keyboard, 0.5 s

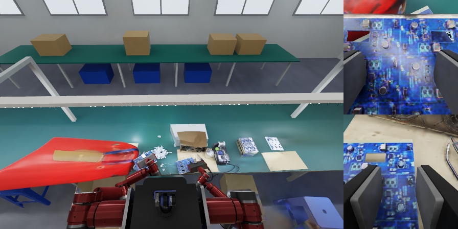R 205 1259 577, -20 71 68, 96 0 27, 29. L -229 1155 552, -32 83 46, 82 -1 57, 59. Camera 1318, 0 73 69, 100 -1 0

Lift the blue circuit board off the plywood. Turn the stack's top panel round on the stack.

R> a21 r17 w1 q4 x11 L> d1 r1 e20 x10
